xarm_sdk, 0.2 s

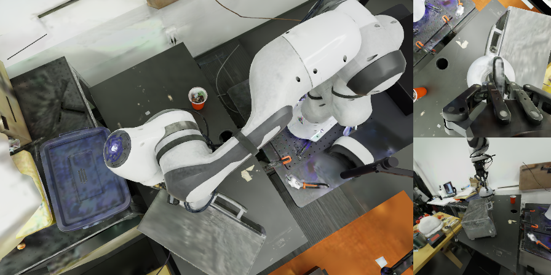R 533 34 383, -25 25 -94, 72 69 -1, 21. Camera 537 122 1187, -13 -23 -97, -87 50 0
arm.set_servo_cartesian([533.2, 33.6, 383.0, -179.1, -20.7, 133.4])
arm.set_gripper_position(202)

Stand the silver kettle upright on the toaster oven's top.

arm.set_servo_cartesian([542.5, 76.9, 374.3, -180.2, -20.0, 135.7])
arm.set_gripper_position(3)
